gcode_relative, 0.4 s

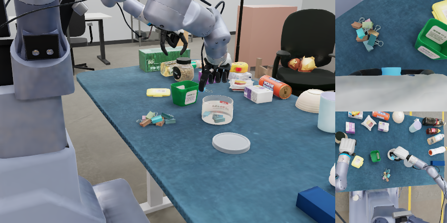R 446 -20 100, -46 36 -81, 62 78 0, 30, tips -19 96 116, -36 122 140, -32 79 89, -45 82 71, -59 81 57. L 476 279 150, -4 -38 -93, 100 -7 -2, 52, tips -3 90 126, 14 134 146, 18 81 91, 33 83 75, 50 82 65. Camera -15 -868 413, 35 86 -38, 93 -38 0

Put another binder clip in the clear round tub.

T1 G91 G1 X12.9 Y-6.6 Z-14.7 A1.6 B-0.5 C-1.7 S15.8
T2 G91 G1 X0.0 Y0.0 Z0.0 A0.0 B0.0 C0.0 S56.8
